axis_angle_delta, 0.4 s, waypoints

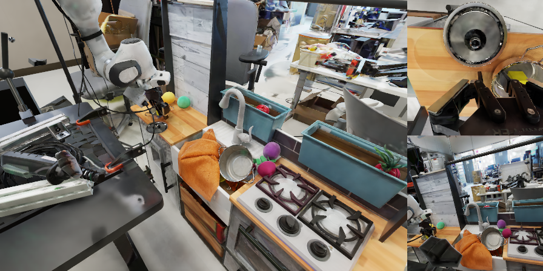R 593 204 139, 25 1 -97, -9 100 -1, 38. Camera 238 -545 633, 50 63 -60, 79 -62 1

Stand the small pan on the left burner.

position: 0.9 0.1 -0.5; rotation: 0.71 -0.19 0.68 0.9; gripper: 3.8
